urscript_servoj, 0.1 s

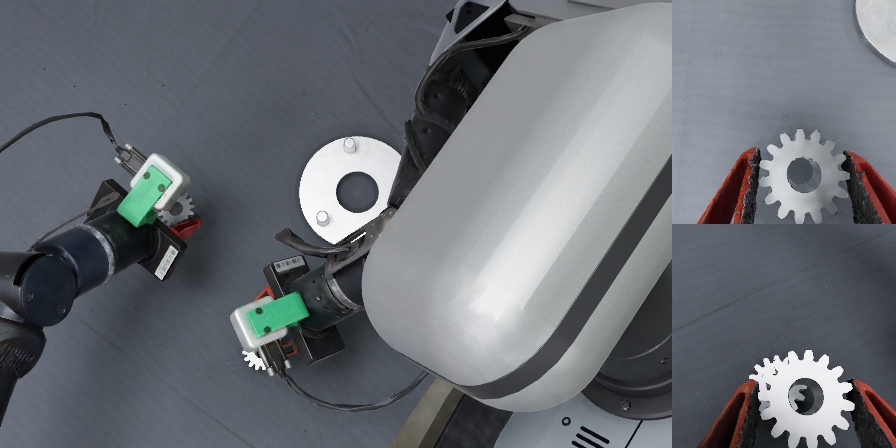R joints -5 168 -52 -79 -78 47, 269 116 66, 36 62 -70, 87 -50 1, 42. L joints -20 147 -82 -3 48 39, 426 65 72, -6 -62 -78, -100 9 1, 42. Camera 170 125 958, 11 -16 -98, -82 -57 0
servoj([-0.0928, 2.9320, -0.9090, -1.3793, -1.3668, 0.8205]) # right
rq_move(129) # right
servoj([-0.3452, 2.5689, -1.4290, -0.0457, 0.8452, 0.6782]) # left
rq_move(129) # left

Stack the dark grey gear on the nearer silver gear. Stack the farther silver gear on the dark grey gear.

servoj([-0.1207, 2.9803, -0.9676, -1.3954, -1.3614, 0.8070]) # right
rq_move(255) # right
rq_move(255) # left
